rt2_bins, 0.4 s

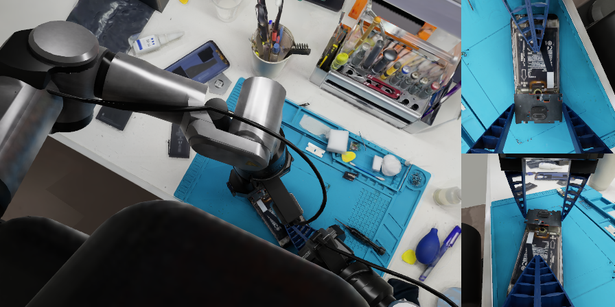R 204 -114 26, 32 81 -50, 93 -37 -1, 0. L 250 -32 40, -14 -21 -97, -85 52 1, 66. Camera 149 -13 888, 15 7 -99, 43 -90 0

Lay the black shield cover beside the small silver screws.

0 128 129 128 128 128 128 255 128 128 128 128 128 128 130
